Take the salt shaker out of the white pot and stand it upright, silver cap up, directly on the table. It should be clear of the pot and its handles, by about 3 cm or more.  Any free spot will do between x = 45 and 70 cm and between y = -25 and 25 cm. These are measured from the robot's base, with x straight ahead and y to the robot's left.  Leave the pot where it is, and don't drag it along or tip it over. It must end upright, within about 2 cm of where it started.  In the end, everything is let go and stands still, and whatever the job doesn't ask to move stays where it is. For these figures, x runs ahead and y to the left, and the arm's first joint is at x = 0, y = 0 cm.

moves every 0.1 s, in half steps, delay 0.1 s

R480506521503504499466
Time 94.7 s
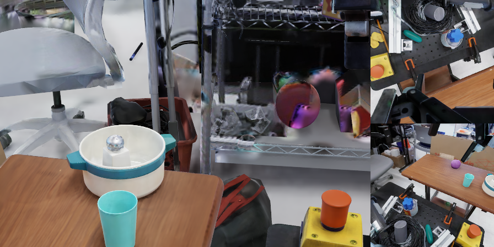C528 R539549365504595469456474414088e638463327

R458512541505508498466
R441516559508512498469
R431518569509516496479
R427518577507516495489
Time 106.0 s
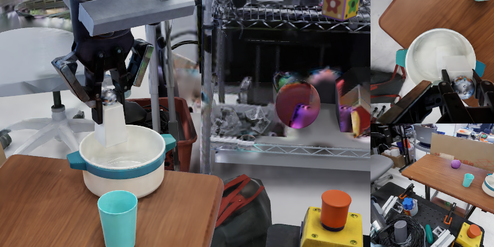C528 R472591426501600500418501442030e553470358

R448474420
R455498423
R458516430
R461524438
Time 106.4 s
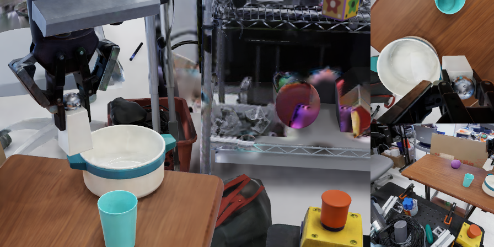C528 R462588414501600500418501442030e552470354

R463546446
R461564454
R461570463
R468574476
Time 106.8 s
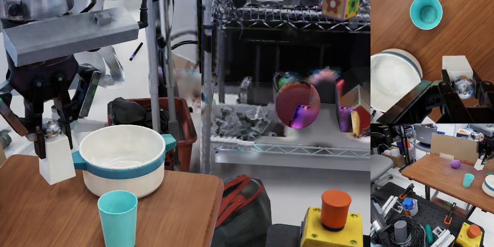C528 R457595404503600499419502442030e548472352

R472568485
R477558492
R480548494502502505490
R482538495499502506490
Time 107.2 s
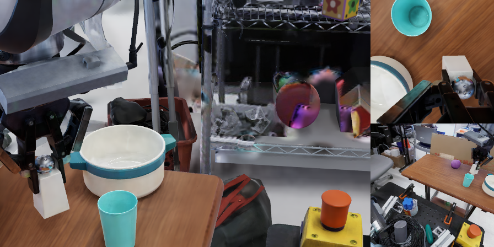C528 R456603402504600500419503442030e544476352

R483530493499502506490
R483522493498502508490
R483520493498502508490
R483520493498504508490
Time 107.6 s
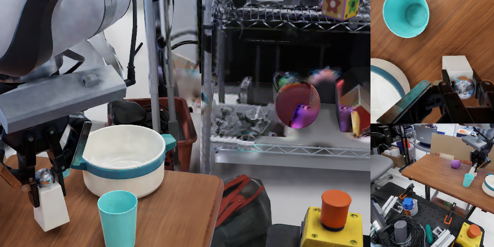C528 R455608402504600501419504442030e542478352

R485522494498502508490
R487522495498502508490
R487518495499502506490
R487512495497502505490
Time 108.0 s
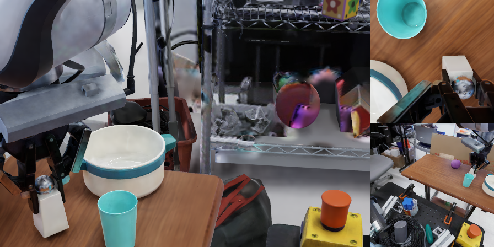C528 R455610402504600501419504442030e541479352

R487506495496502507490
R487504495496502507490
R488502493496502507490
R489504494496502507490
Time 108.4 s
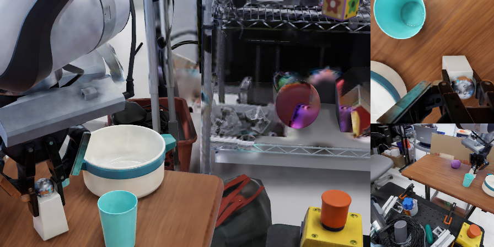C528 R455611402504600501419504442030e540480353

R491504495499502506490
R496504500
hold
hold
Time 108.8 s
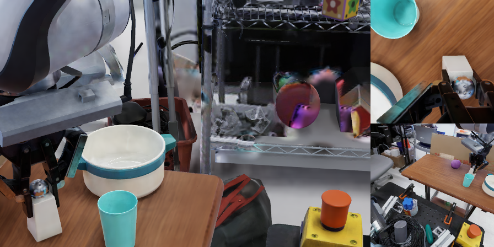C528 R453611402501600500418501443030e540480353

R504502497
R504502497
R505502498
R505502498
R505502498
R506502497
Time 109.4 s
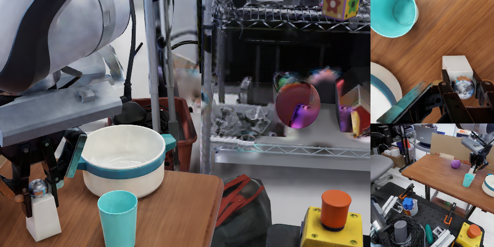C528 R453611402500600500418501443030e540480353

R506502497
R505502498498500499530
R505502498498500499530
R505502498498500499530
R501498498500500500522
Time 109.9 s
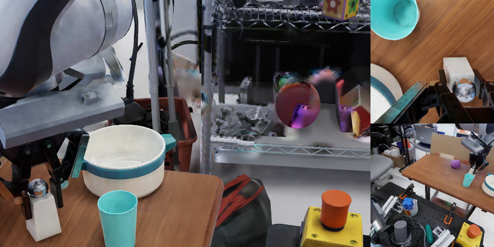C528 R454612401501600500418501443042e540480353

R493492501500500500513
R490490501
R492490502
R492490502
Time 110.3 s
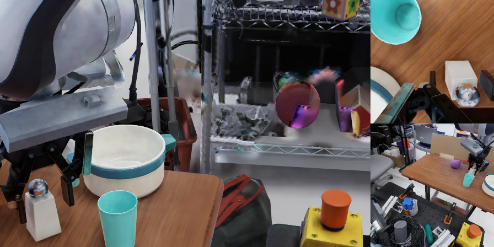C528 R454612401501600500418501443060e540480353

R495492502
R497494501
hold
R503500499
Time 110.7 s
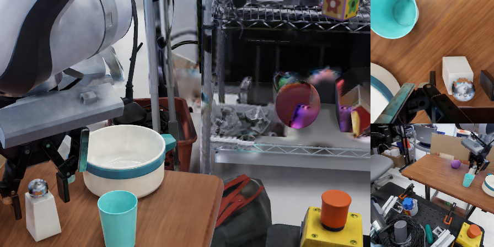C528 R453611401500600500418500443060e540480353

R505500498
R504464500501500498505
R502428501500500500505
R502384501500500500527
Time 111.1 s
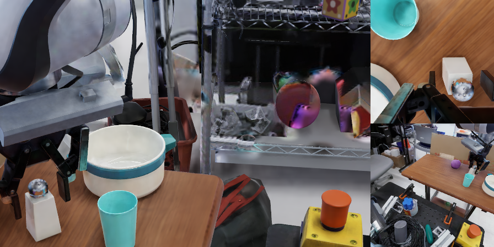C528 R453610401501600499418500442063e541479353

R505350503503500499523
R510336503503500499520
R512336502505500498510
R512390502
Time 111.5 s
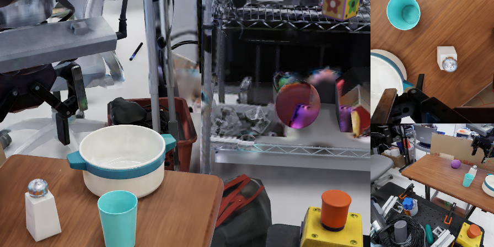C528 R452589401500600498419498442087e548472351

R512442502506502497500
R510488503506504497500
R508512507507504495500
R508518507507504495500
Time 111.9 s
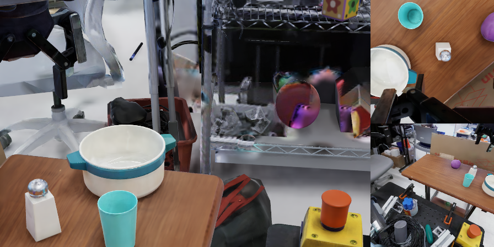C528 R452577401499600497419497442088e554468350

R506516506507502495500
R504512505505502496500
R500506504
R498502504
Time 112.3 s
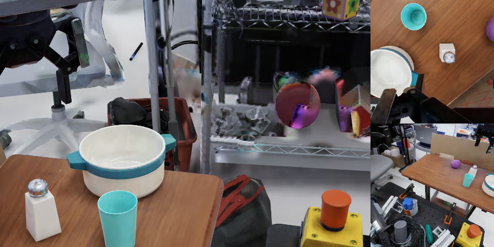C528 R454579401501600499418501442088e553468350

R497498505
R496498503
R496498503
R495498502
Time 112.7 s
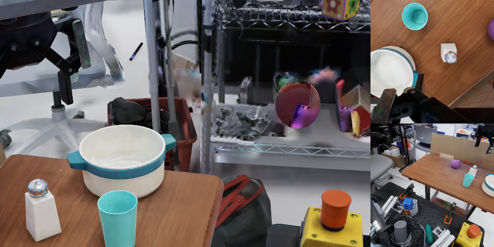C528 R454579401502600500418501443088e553468349

R495498502
R495498502
R497498501
hold
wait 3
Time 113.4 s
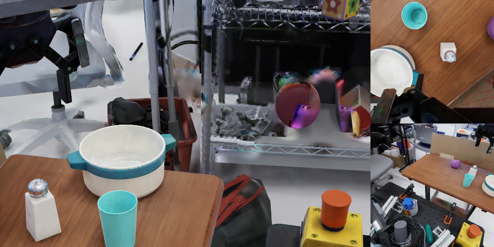C528 R454579401501600500418501443088e553468349

hold
hold
hold
hold
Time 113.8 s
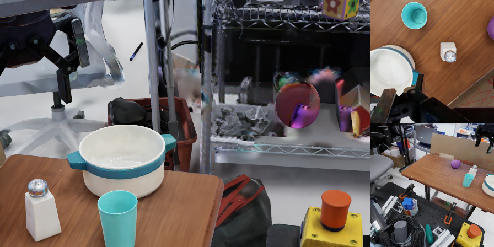C528 R454579401501600500418501443088e553468349

hold
hold
hold
hold
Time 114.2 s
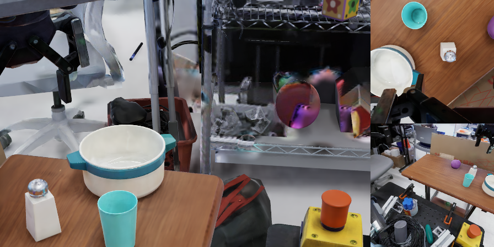C528 R453579401501600500418501443088e553468349

done
